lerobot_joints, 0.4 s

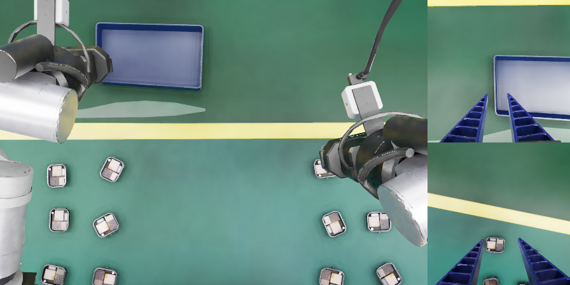R joints -22 -26 11 -118 -28 105 -75, 368 -209 87, 31 8 -95, 24 -97 0, 56. L joints -33 21 -5 -86 14 75 74, 535 241 73, 56 1 -83, 2 -100 0, 32. Camera 300 5 709, 11 1 -99, 0 -100 -1
{"right_j1.pos": -22.1, "right_j2.pos": -26.4, "right_j3.pos": 10.7, "right_j4.pos": -117.5, "right_j5.pos": -27.7, "right_j6.pos": 104.6, "right_j7.pos": -74.7, "right_grip.pos": 54, "left_j1.pos": -33.4, "left_j2.pos": 20.8, "left_j3.pos": -4.6, "left_j4.pos": -86.1, "left_j5.pos": 14.1, "left_j6.pos": 75.4, "left_j7.pos": 73.9, "left_grip.pos": 31}

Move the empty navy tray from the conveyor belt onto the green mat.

{"right_j1.pos": -30.4, "right_j2.pos": -31.0, "right_j3.pos": 18.8, "right_j4.pos": -107.4, "right_j5.pos": -36.8, "right_j6.pos": 108.9, "right_j7.pos": -63.9, "right_grip.pos": 54, "left_j1.pos": -37.1, "left_j2.pos": 20.6, "left_j3.pos": -5.0, "left_j4.pos": -79.3, "left_j5.pos": 14.9, "left_j6.pos": 76.5, "left_j7.pos": 73.9, "left_grip.pos": 30}
